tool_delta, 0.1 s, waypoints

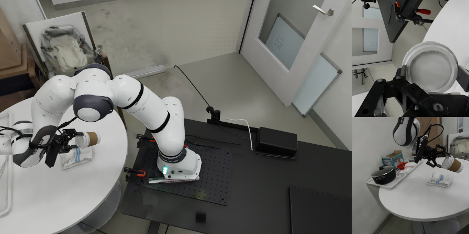R -466 1070 643, 70 58 42, -45 81 -38, 77. Camera 1254, 0 80 59, 100 -1 0

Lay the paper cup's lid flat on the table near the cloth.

R573583480508493497473
